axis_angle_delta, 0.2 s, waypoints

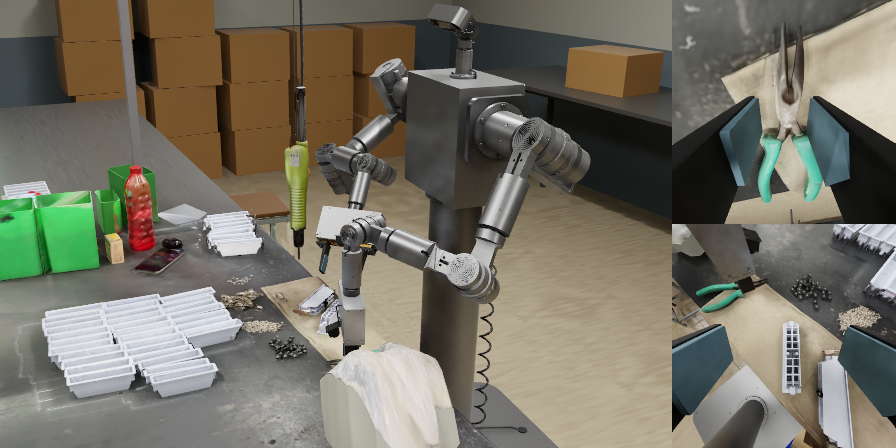R 361 104 142, 42 48 -77, 75 -66 -1, 82. L 409 302 25, 0 1 -100, -27 -96 -1, 34. Camera 942 1678 871, -32 -88 -34, -94 34 0

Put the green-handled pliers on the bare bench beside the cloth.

right position: 0.0 0.0 0.0; gripper: 8.2
left position: -0.2 -0.2 -0.3; rotation: -0.67 0.60 0.44 0.7; gripper: 3.3
